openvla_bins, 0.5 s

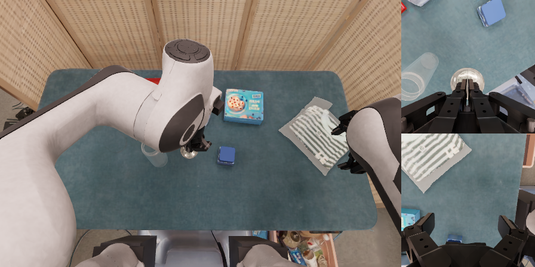R 368 42 575, -4 36 93, -3 93 -37, 85. L -32 37 609, -4 50 87, 82 52 -26, 2. Camera 856, 2 -36 -93

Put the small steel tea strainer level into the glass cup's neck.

128 128 128 128 128 128 255 87 115 139 125 127 128 0
